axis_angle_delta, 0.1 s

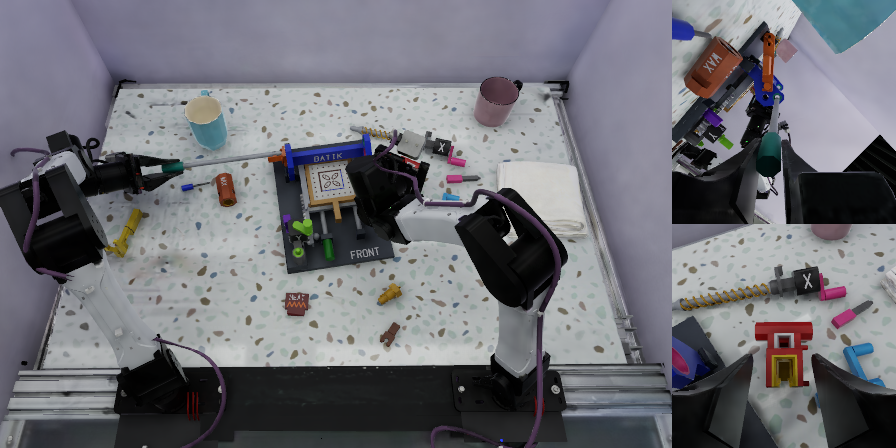R 430 -140 87, 85 -45 -27, -47 -88 0, 57. L 421 335 116, 49 -80 -35, 70 11 71, 18. Camera -168 10 949, 48 0 -88, -1 -100 0

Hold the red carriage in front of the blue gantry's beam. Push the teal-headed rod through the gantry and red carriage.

right position: 0.1 0.0 -0.2; rotation: 0.29 0.67 0.69 0.5; gripper: 5.8
left position: 0.0 0.0 0.0; gripper: 0.0
